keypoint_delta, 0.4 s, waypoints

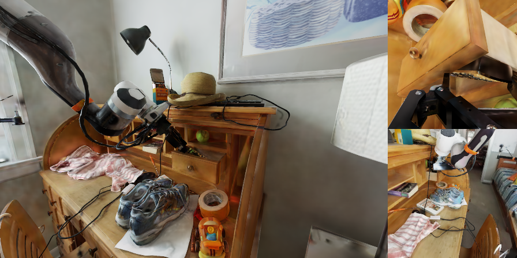R -36 191 557, 69 72 7, -8 -2 100, 75. Camera 438, 0 19 98, 100 -1 0

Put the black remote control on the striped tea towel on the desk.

R493486496456524484490520473
